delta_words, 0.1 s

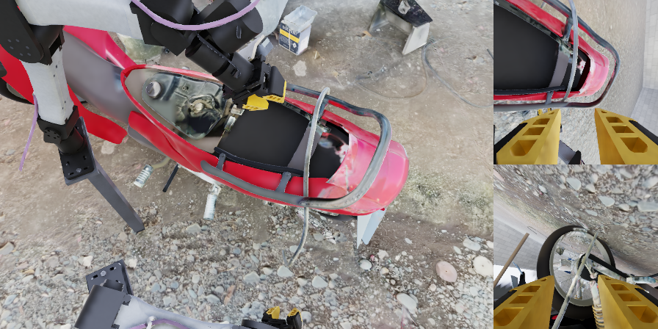R 116 1005 118, 39 56 73, -88 45 12, 45. L 49 450 433, 69 72 3, 71 -67 -22, 34. Camera 1292, 0 85 53, 100 0 0

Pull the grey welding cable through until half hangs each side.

R tipaway 0 open 1 L right 0 open 1
